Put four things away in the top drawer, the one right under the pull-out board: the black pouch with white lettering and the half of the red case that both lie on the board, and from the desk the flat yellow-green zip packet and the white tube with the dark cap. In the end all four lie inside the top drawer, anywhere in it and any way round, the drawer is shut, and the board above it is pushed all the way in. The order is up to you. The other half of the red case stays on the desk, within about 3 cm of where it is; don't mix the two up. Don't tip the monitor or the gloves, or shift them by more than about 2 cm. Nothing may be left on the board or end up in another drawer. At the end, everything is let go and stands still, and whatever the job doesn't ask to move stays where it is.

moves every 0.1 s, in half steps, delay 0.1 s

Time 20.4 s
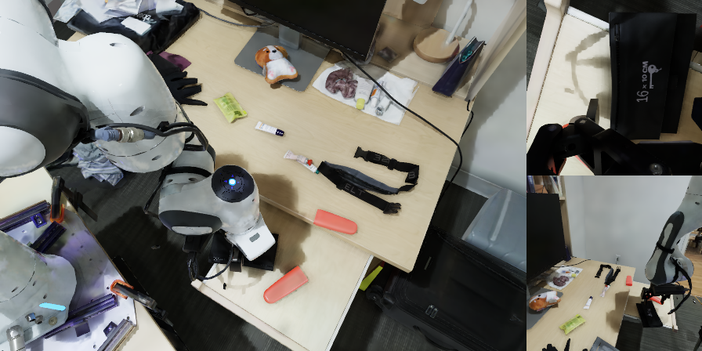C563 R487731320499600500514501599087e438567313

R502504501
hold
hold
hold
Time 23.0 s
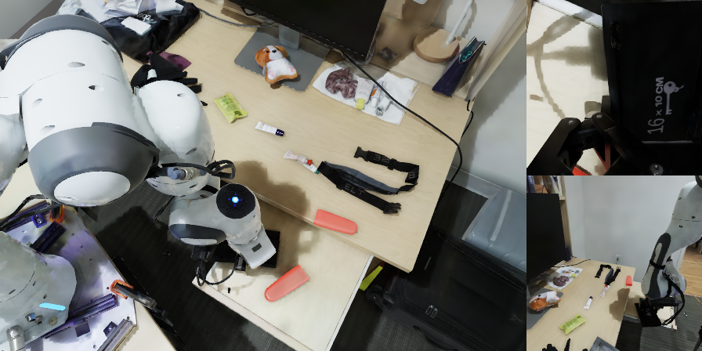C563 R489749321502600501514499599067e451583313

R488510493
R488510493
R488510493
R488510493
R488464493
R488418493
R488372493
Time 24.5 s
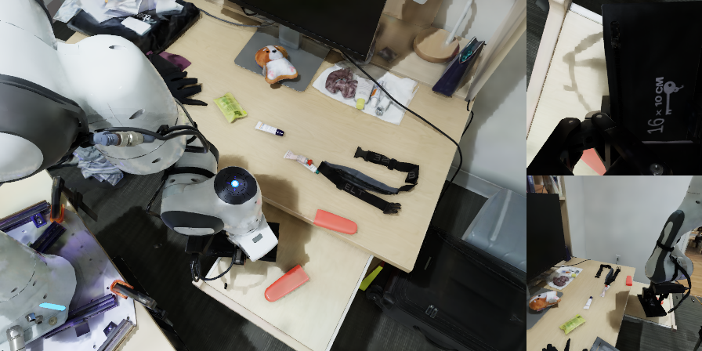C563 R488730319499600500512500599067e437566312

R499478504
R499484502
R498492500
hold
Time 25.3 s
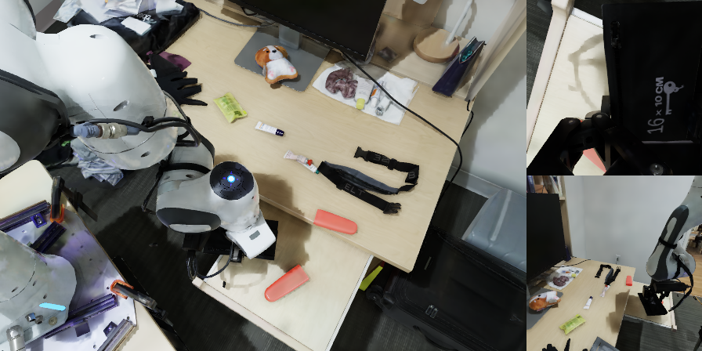C563 R487727320499600500513500599067e435564312

R504506499
R504506499
R504506499
R504506499
R504504499
R504504501
R506502501
R506502501
R504502501
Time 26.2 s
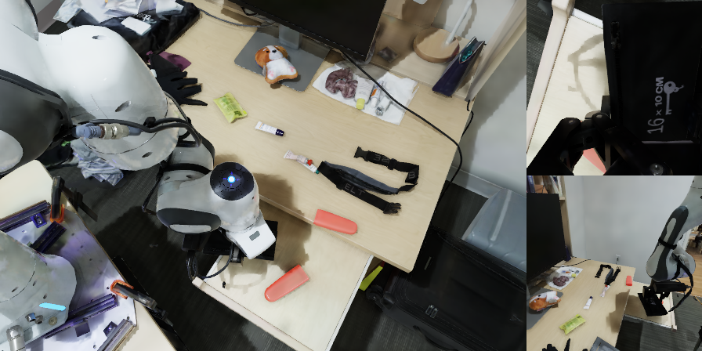C563 R487727320499600500513500599067e435564312

hold
hold
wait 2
R513462520500510498490
R528426539500520498490
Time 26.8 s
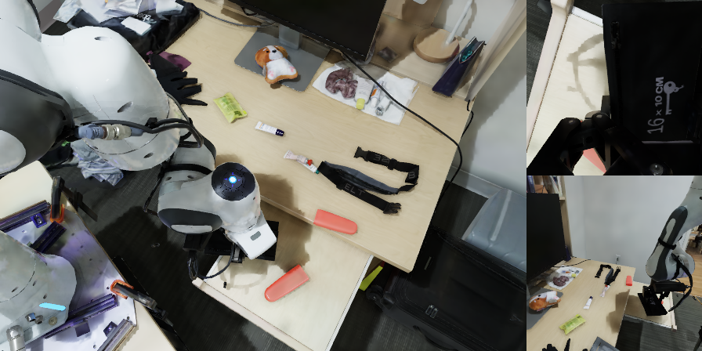C563 R488727320500600500514500599067e434563313

R537418561500524500490
R539418581500526500490
R531436579500522502490
R530462577500520502490
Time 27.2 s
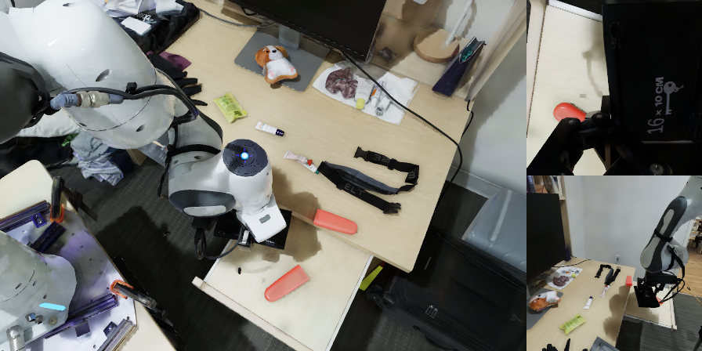C563 R496717329501600500526500597067e430561316

R534482574500520502490
R534494568499518502490
R542504572499518504490
R545510578497518505490
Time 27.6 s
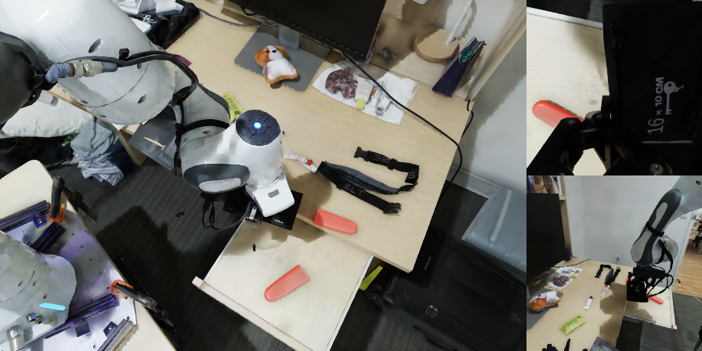C563 R501714340502600501535499594067e428562320

R544512574499516502490
R547518577499516502490
R547522579499518502490
R542522574499518502490
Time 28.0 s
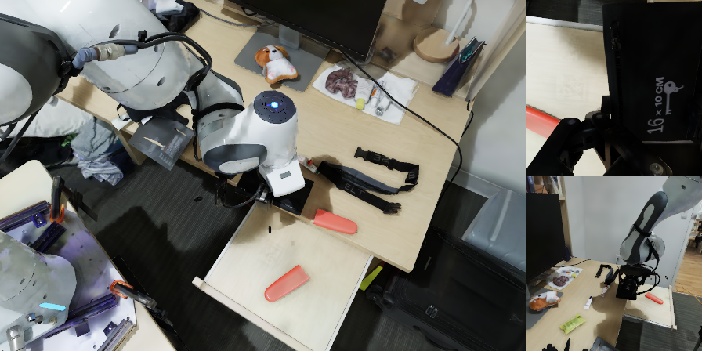C563 R508716351502600501542499591067e431567325

R532536556499512502490
R519546539499508502490
R510552524499506504490
R505548519499506504490
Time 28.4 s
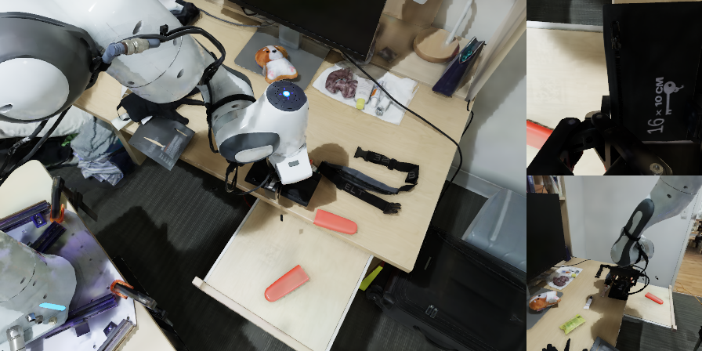C563 R512721356501600499546500589067e434572330

R503540520
R501530522
R499522523
R497518523
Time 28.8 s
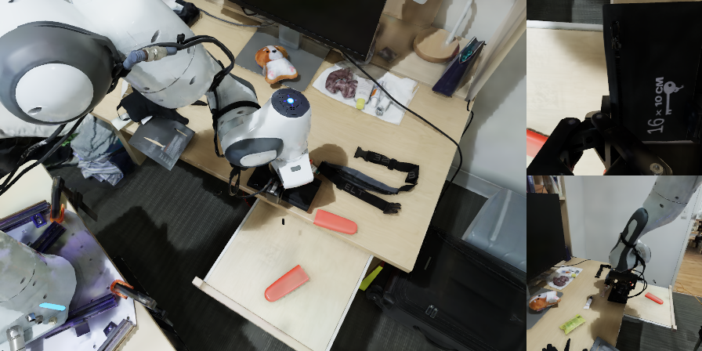C563 R513727356500600498546502589067e437577332

R497516523
R497516521
R497514521506504499490
R499512521506504499490
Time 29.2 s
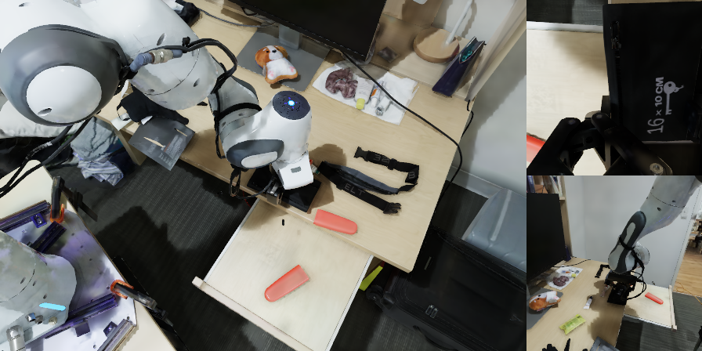C563 R513729356500600498547502588067e438579333

R498508519504502499521
R498504519504502501521
R498502519504502501521
R498500519504502501514
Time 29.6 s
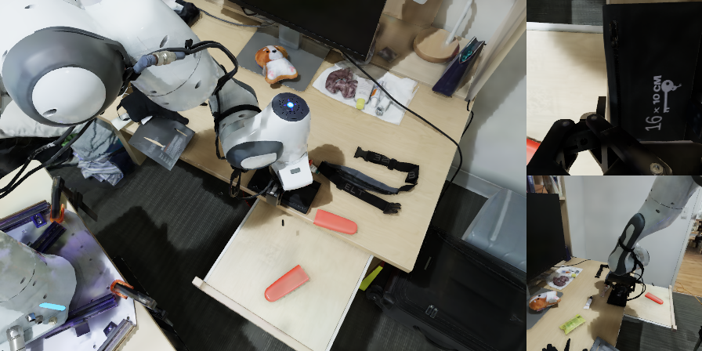C563 R513730357500600498547502588085e438580333

R496500517504502501505
R495500514
R496502509
R497500505
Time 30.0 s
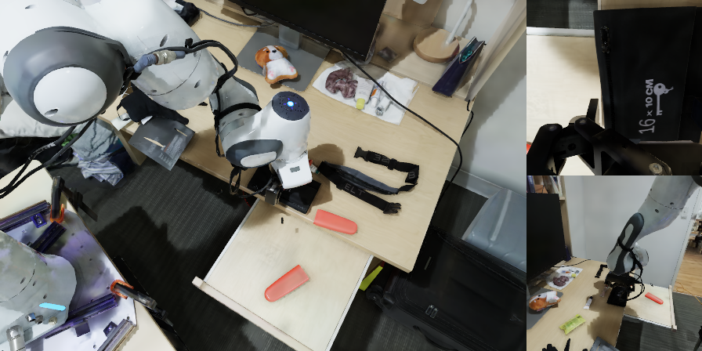C563 R513730359500600499548500588087e438580333

hold
hold
hold
hold
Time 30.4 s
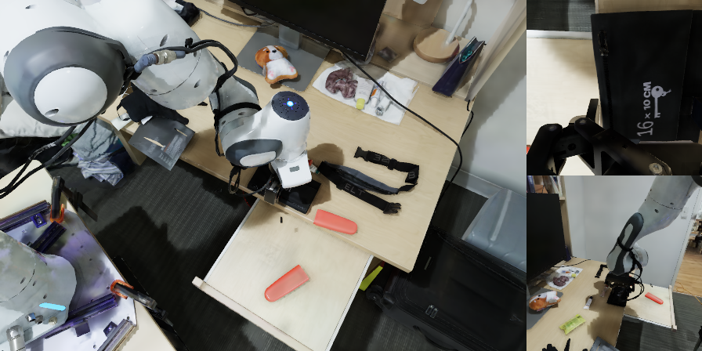C563 R513730359500600500548500588087e438580333

hold
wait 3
R498456492500498500500
R497412488500496500500
R498408457500480500500
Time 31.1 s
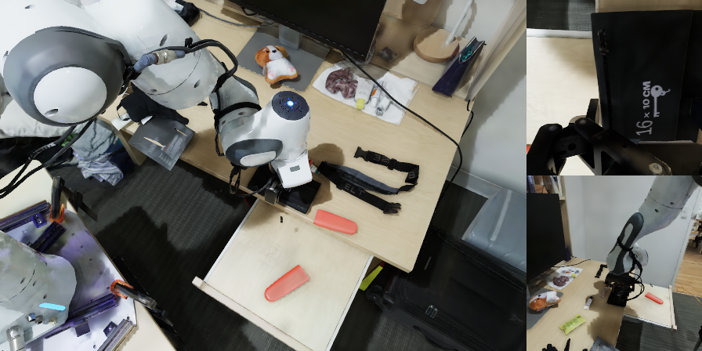C563 R514728359501600500547499588087e438578332

R491416426498466500500
R481444428499472502500
R476470413497468503500
R476484407497460503500
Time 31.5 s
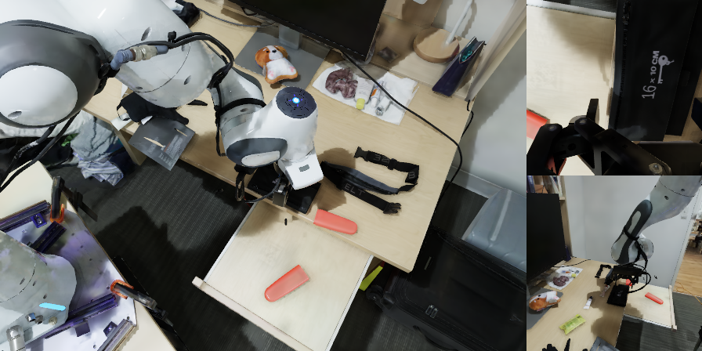C563 R516719351501600501534499594087e436572327

R479490400497452503500
R484488397498450500500
R486486396500448500500
R487484400500448498500
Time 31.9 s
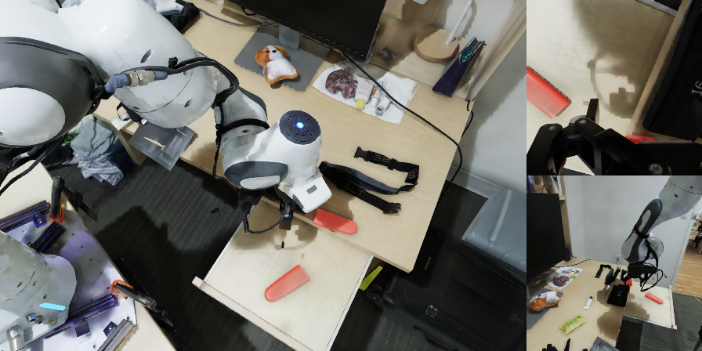C563 R515720336499600500511500599087e438570320

R486484403501446498500
R486484405501446498500
R486486405500446498500
R486488403500446498500
